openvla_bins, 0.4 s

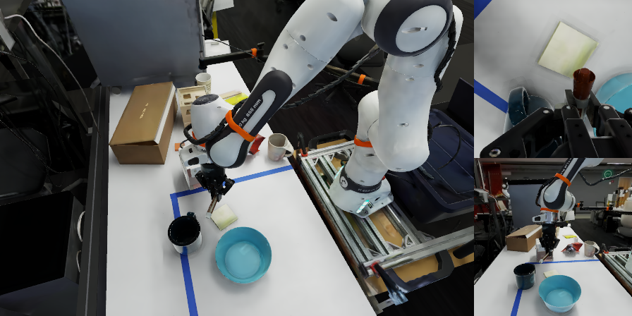R -68 128 850, 4 80 60, 90 23 -37, 17. Camera 871, 0 -64 -76

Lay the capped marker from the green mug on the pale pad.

139 146 158 116 116 147 0
